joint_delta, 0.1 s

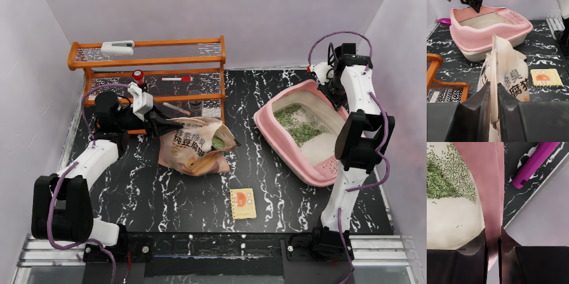R joints -9 125 116 -65 4 -44, 459 -420 124, 28 -14 -95, 54 -79 28, 10. L joints -4 82 48 33 81 3, 307 116 245, 9 -100 0, -100 -9 -4, 8. Camera -166 10 934, 51 1 -86, 0 -100 -1

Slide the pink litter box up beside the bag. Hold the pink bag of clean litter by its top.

R527486481462520670490 L467447608256450661492
